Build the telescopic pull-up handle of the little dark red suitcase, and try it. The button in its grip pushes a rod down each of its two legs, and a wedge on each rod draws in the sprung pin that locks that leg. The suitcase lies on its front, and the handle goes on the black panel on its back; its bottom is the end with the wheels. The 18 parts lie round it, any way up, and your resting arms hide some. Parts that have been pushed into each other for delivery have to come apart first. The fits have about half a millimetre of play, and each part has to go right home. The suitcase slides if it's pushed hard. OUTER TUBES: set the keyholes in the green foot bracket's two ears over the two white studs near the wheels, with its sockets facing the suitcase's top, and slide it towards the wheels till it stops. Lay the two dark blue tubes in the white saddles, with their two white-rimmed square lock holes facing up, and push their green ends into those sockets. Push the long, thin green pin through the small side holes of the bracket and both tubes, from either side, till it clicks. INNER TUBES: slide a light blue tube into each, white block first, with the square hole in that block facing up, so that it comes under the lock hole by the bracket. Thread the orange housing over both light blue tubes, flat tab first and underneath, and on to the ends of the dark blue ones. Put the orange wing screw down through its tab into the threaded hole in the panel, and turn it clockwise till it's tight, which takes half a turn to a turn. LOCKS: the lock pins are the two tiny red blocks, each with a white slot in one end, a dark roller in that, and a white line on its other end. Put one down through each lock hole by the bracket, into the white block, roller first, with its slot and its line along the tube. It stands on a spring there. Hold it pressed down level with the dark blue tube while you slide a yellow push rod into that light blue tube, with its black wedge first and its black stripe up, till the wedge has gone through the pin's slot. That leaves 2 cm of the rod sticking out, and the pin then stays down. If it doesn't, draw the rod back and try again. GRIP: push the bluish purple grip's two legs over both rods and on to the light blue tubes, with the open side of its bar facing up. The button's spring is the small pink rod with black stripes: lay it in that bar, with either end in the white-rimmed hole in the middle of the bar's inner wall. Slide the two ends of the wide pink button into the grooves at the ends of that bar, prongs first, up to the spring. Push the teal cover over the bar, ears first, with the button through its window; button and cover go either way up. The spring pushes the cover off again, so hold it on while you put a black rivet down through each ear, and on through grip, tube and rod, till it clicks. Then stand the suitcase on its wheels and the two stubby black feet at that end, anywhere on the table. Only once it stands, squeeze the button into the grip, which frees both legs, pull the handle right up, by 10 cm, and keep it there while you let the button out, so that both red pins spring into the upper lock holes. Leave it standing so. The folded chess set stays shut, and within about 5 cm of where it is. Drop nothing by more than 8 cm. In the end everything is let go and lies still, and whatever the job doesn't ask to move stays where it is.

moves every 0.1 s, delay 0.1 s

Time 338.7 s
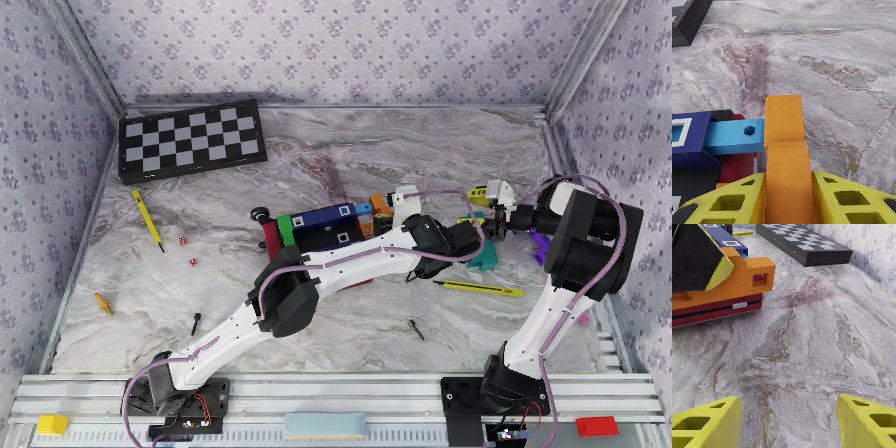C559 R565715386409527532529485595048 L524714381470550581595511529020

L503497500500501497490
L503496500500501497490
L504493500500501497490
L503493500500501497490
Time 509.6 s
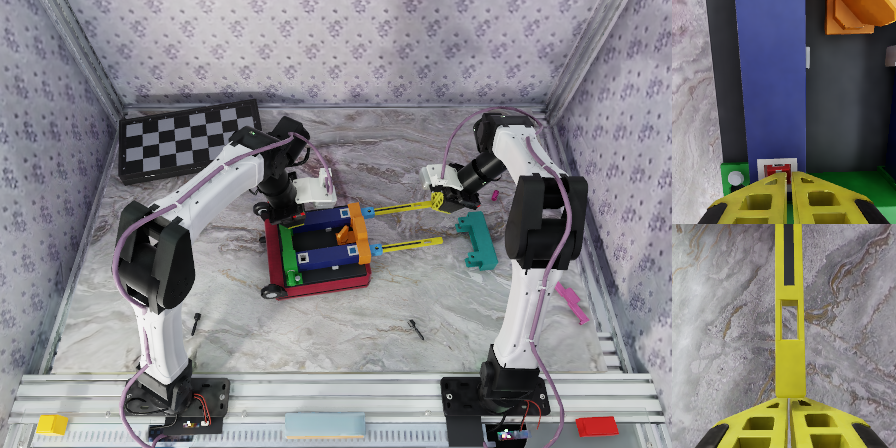C559 R552723391445583490483501598000 L479713377523597503518499402000

L499509501
L499508501
L500507501
L500507500
L500507500
L500507500
L500507501
L500507501
L500506500
L500507500
L500506501
L499507501
R497500500 L500507501
R494500499 L500506500
R489500498 L500506500
R485500497 L500507500
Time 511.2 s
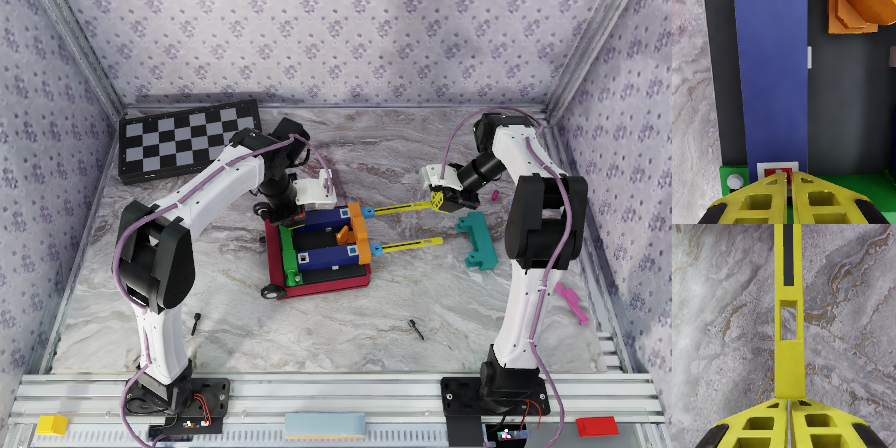C559 R552723391445583489482501598000 L479714377523597503518499402000

R482498497 L500506500
R482496498 L500506500
R482494499 L500506501
R481492498 L500506501
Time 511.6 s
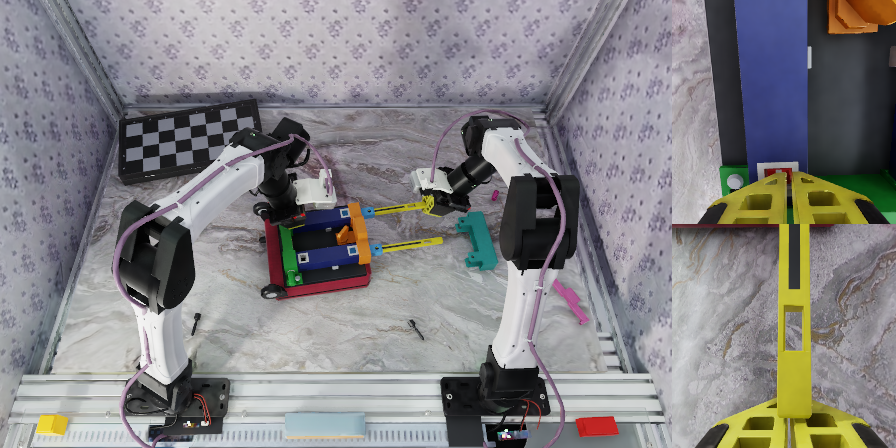C559 R547725390446583487481503598000 L479714377523597503518499402000

R480490498503502501500 L500506501
R478489499503502501500 L500507500
R479487500503502501500 L500507500
R479488501503502502500 L500507500
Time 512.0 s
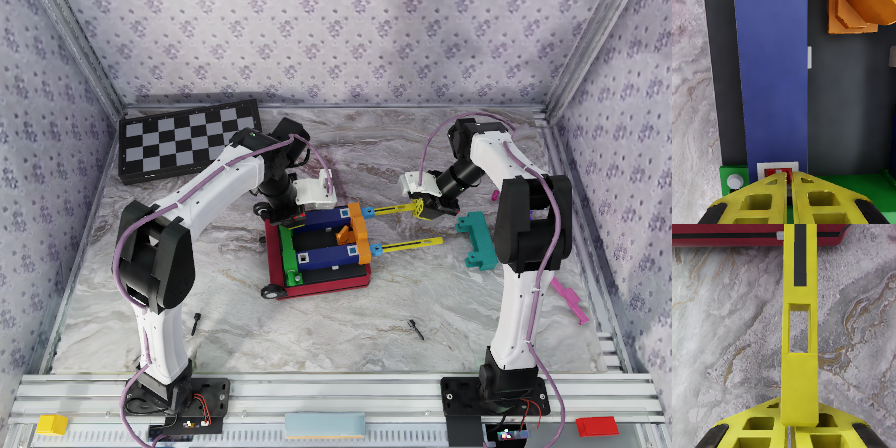C559 R542726388446583486481503598000 L479714377523597503518499402000

R486488501503502502500 L499506501
R492488501503502502500 L500507501
R495488502503502502500 L500506500
R496488502503502502500 L500506500
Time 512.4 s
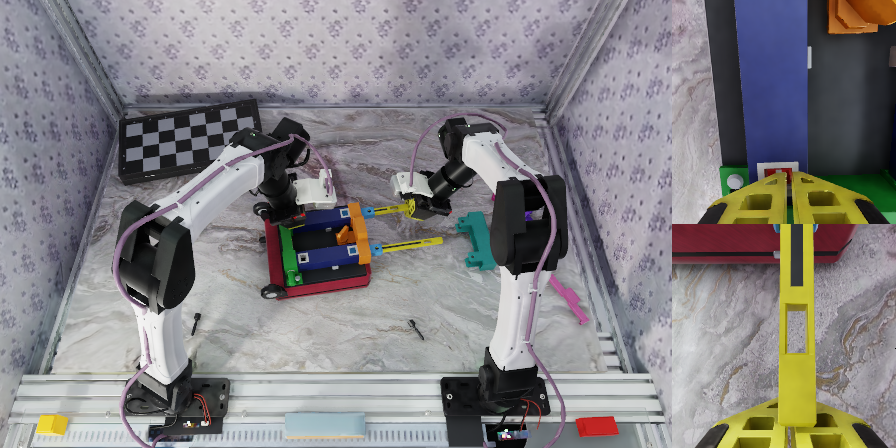C559 R538726388446583487481503598000 L479714377523597503518499402000

R496488501503502502500 L500507500
R496488501503502502500 L500506500
R496489501503501502500 L500507500
R496492501 L499507501
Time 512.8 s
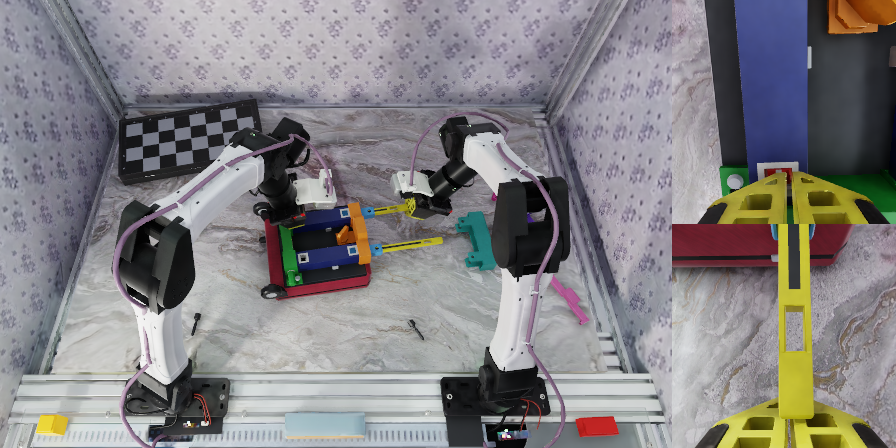C559 R538723389446583490483501598000 L479714377523597503518499402000

R497498500 L499506501
L500507500
L500507500
L500506500
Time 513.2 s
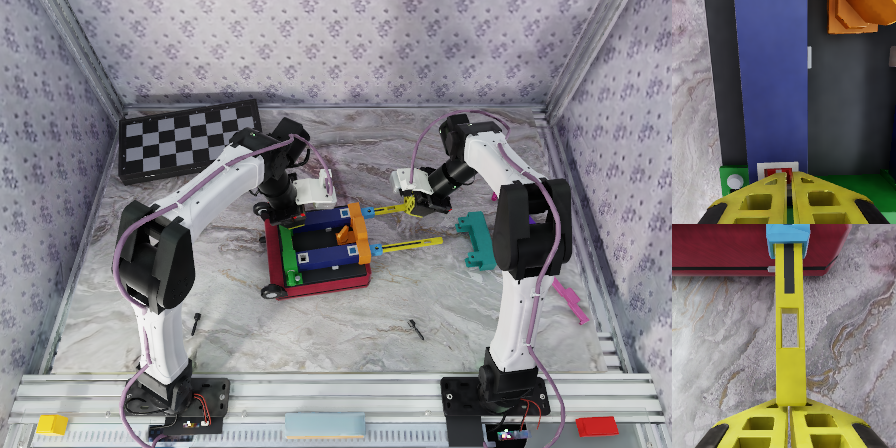C559 R537722389445583490483500598000 L479714377523597503518499402000

L500506500
R495501499 L500506500
R490501498 L500507500
R486501497 L500507501
R484500497 L500506501
R485499498 L500506501
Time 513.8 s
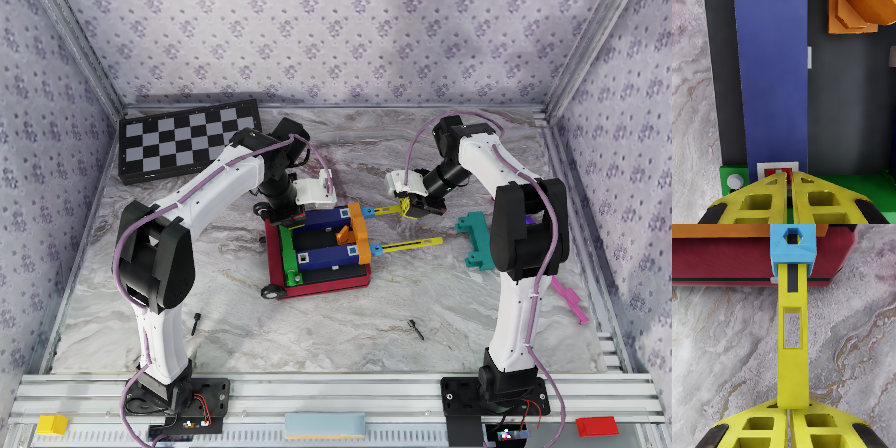C559 R534723388445583489482501598000 L479714377523597503518499402000

R485498499 L500506500
R485496500 L500507500
R485496500 L500506500
R486496501 L499507501
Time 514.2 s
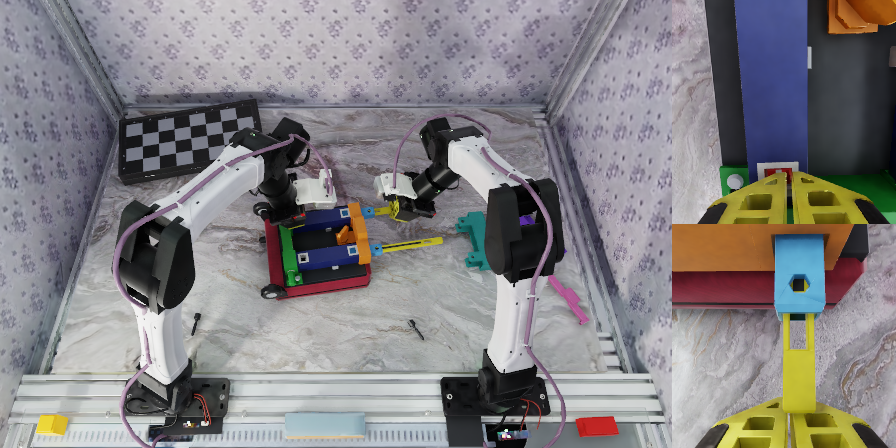C559 R528724386445583488481501598000 L479714377523597503518499402000

R486496500 L499507501
R492496501 L500506500
R496496502 L500506500
R498496502 L500507500
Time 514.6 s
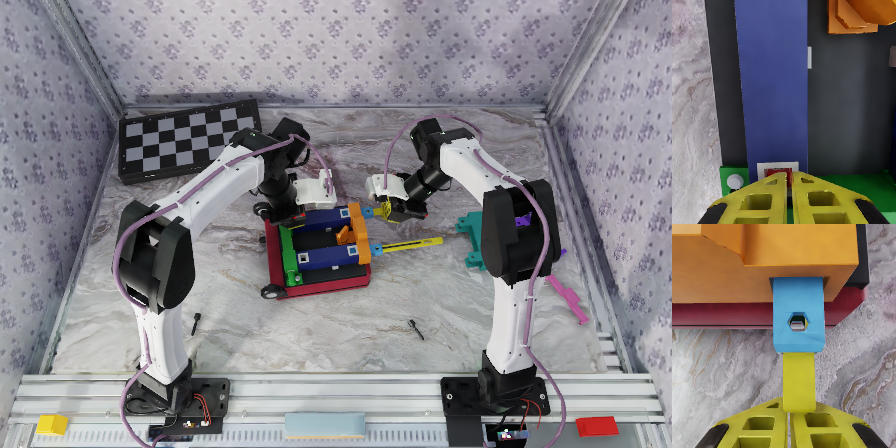C559 R525724386445583488482502598000 L479714377523597503518499402000

R498496502 L500507500
R498496502 L500506500
R498496502 L500507500
R498496502 L500507500
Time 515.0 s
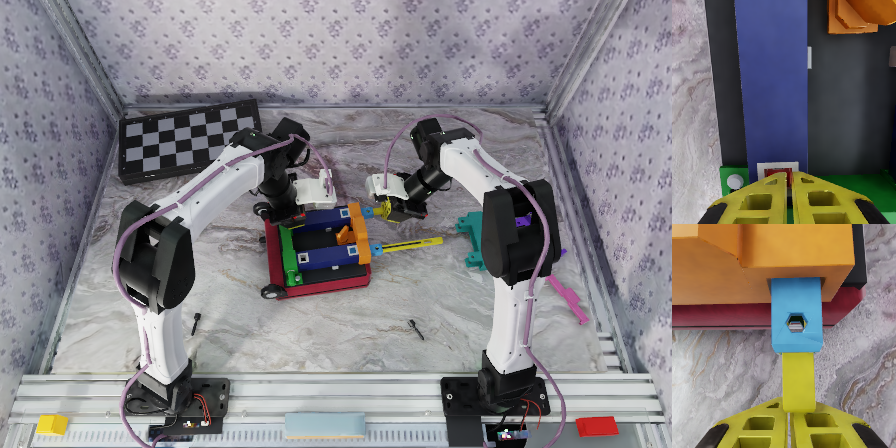C559 R525723386445583489483502599000 L479714377523597503518499402000

R498497502 L500506500
R498498502 L500506501
R498498502 L499506501
R498498501 L500506501
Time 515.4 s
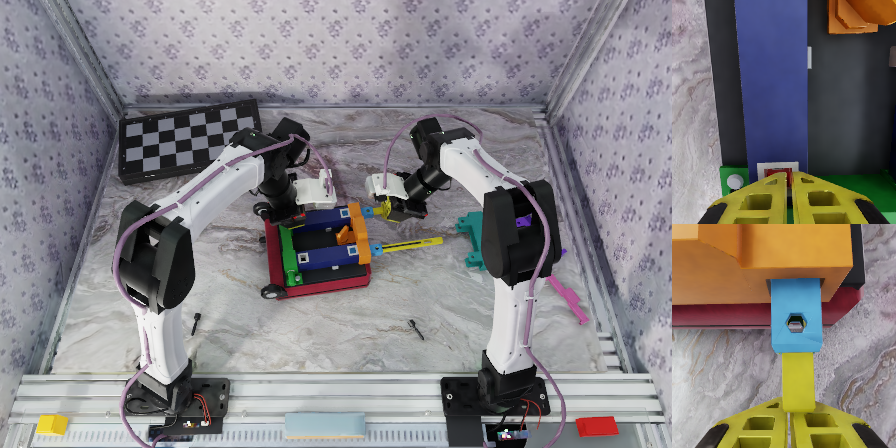C559 R525723386445583489483501599000 L479714377523597503518499402000

R499498501 L500507500
R499498501 L500506500
R499498500 L500506500
R499498500 L500506500
R499498500 L500507500
R499498500 L500506501
R499498500 L500507501
L500506500
L500506500
L500507500
L499507501
L499507501
L500506500
L500506500
R507493501 L501497500499500501524
R514486502 L501488500500500500524
R516478503 L501482498499500500517
R516473502 L501477494
